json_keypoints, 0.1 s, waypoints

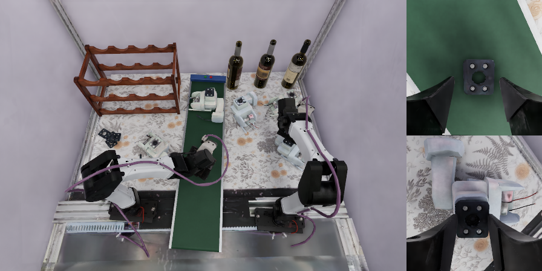R 322 -355 132, 36 -52 -78, -64 -74 20, 43. L 187 34 59, 54 -29 -79, -49 -87 -2, 64. Camera -166 -5 987, 48 4 -88, 7 -100 0
{"right": {"points": [279.4, -293.4, 225.4, 342.1, -332.1, 125.6, 302.0, -378.8, 138.4]}, "left": {"points": [121.5, 68.2, 153.9, 165.9, -2.5, 58.1, 207.3, 70.5, 60.1]}}

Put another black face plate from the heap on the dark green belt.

{"right": {"points": [280.5, -295.0, 225.6, 349.8, -325.7, 123.1, 294.6, -389.2, 140.9]}, "left": {"points": [135.9, 104.0, 213.8, 184.8, 32.0, 118.6, 222.8, 118.5, 119.5]}}
